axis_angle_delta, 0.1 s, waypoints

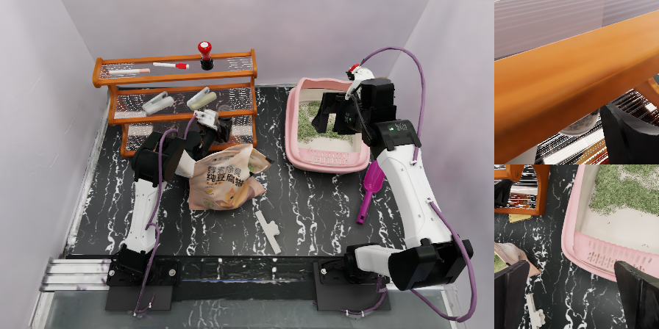R 341 -221 300, 77 27 -58, 18 -96 -21, 87. L 528 93 68, 88 -46 10, -47 -88 1, 56. Camera -181 8 963, 50 0 -86, 0 -100 0

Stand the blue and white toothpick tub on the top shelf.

right position: 0.0 0.0 0.0; rotation: -0.41 -0.78 0.47 0.1
left position: -0.4 0.1 0.1; rotation: -0.79 0.22 -0.57 2.3; gripper: 4.5
